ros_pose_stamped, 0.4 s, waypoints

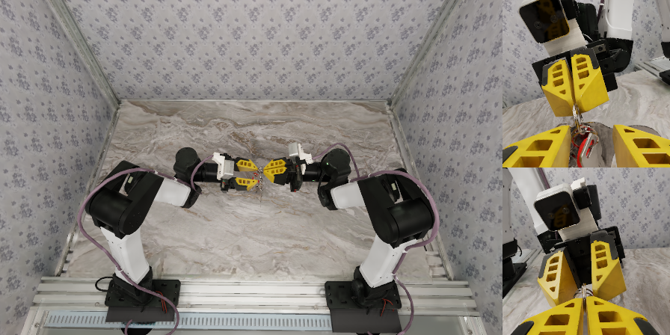R 287 -37 200, -1 100 5, 100 2 -3, 2. L 281 -6 187, -8 -100 4, -96 7 -26, 27. Camera -118 -2 871, 53 1 -85, 1 -100 0
right_pose: {position: {x: 0.2868, y: -0.0374, z: 0.2001}, orientation: {x: -0.491, y: -0.484, z: -0.501, w: 0.523}}
right_gripper: {position: 0.0016}
left_pose: {position: {x: 0.2811, y: -0.0056, z: 0.1869}, orientation: {x: 0.400, y: -0.566, z: 0.554, w: 0.461}}
left_gripper: {position: 0.0270}

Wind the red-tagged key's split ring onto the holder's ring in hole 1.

right_pose: {position: {x: 0.2849, y: -0.0374, z: 0.2001}, orientation: {x: -0.487, y: -0.489, z: -0.499, w: 0.524}}
right_gripper: {position: 0.0000}
left_pose: {position: {x: 0.2822, y: -0.0056, z: 0.1899}, orientation: {x: 0.589, y: -0.362, z: 0.331, w: 0.642}}
left_gripper: {position: 0.0257}
